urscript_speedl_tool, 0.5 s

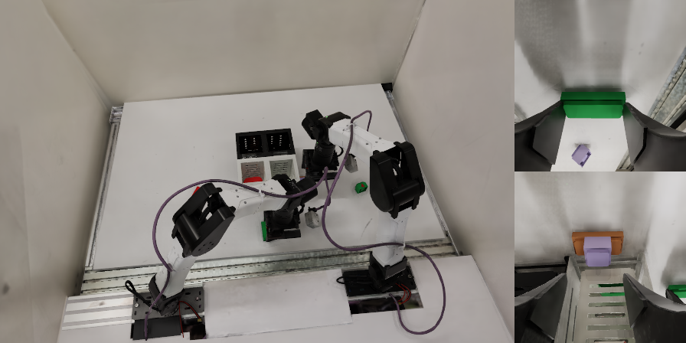R 147 896 547, 0 100 -1, 2 -1 -100, 60. L 19 944 374, -2 100 -1, 10 -1 -99, 63. Camera 966, -2 85 53, 100 2 0

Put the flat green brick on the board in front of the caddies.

speedl(in_tool([-0.001, 0.000, 0.000, 0.00, -0.01, 0.00]), a=5) # right
rq_move(73) # right
speedl(in_tool([0.000, -0.001, 0.009, 0.00, 0.00, 0.00]), a=5) # left
rq_move(101) # left
